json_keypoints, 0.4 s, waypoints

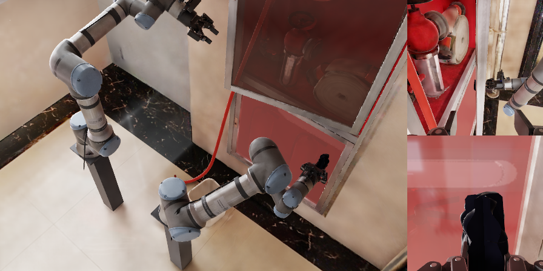R 631 -682 645, 96 -1 -28, -1 -100 0, 36. L 529 -74 1182, 20 -86 -47, -97 -23 0, 66. Camera -538 -906 2253, 47 39 -79, 64 -77 0
{"right": {"points": [515.7, -681.3, 678.4, 631.2, -654.0, 645.2, 630.9, -709.9, 645.2]}, "left": {"points": [505.2, 29.3, 1238.7, 487.1, -83.7, 1182.5, 571.2, -64.1, 1182.2]}}

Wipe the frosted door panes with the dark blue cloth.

{"right": {"points": [516.5, -669.7, 560.3, 631.9, -660.1, 527.3, 631.8, -680.1, 527.3]}, "left": {"points": [505.2, 29.4, 1238.6, 487.6, -83.6, 1182.4, 570.7, -64.2, 1182.2]}}
